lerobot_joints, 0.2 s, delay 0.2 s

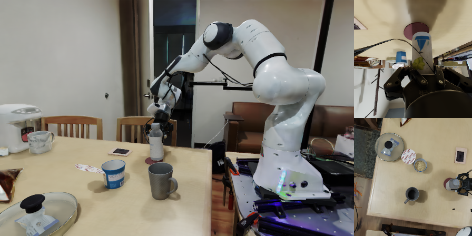R joints -55 45 17 -98 30 97 -143, 482 -188 113, -3 85 -52, -100 -2 3, 61. Camera 255 610 416, 15 -96 -23, -99 -16 2
{"j1.pos": -54.7, "j2.pos": 45.2, "j3.pos": 17.1, "j4.pos": -97.6, "j5.pos": 29.9, "j6.pos": 96.8, "j7.pos": -142.8, "grip.pos": 69}

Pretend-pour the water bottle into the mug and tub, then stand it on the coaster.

{"j1.pos": -55.8, "j2.pos": 47.6, "j3.pos": 18.4, "j4.pos": -94.7, "j5.pos": 30.5, "j6.pos": 96.0, "j7.pos": -143.4, "grip.pos": 23}
